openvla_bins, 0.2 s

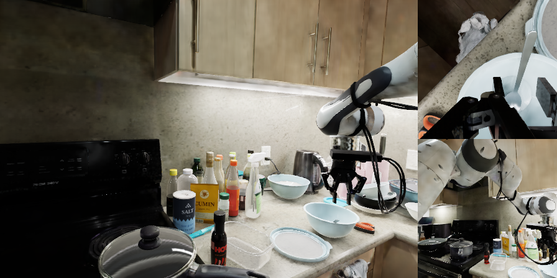R 459 213 753, -5 100 -2, -96 -4 28, 39. Camera 436, 2 -99 -11

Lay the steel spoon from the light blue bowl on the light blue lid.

127 130 134 126 131 129 110
